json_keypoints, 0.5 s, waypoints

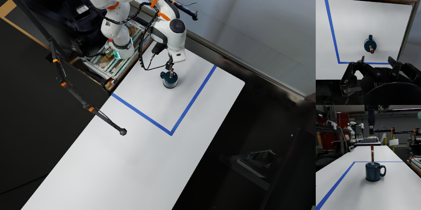R 402 7 272, 2 4 -100, -4 100 4, 88. Camera 646 -521 1310, -16 24 -96, 82 57 0
{"arm": {"points": [399.8, 2.4, 392.2, 403.7, -46.9, 270.1, 399.5, 61.3, 274.4]}}

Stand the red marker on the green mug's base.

{"arm": {"points": [403.3, 0.6, 394.1, 404.0, -53.9, 274.2, 401.8, 54.4, 274.0]}}
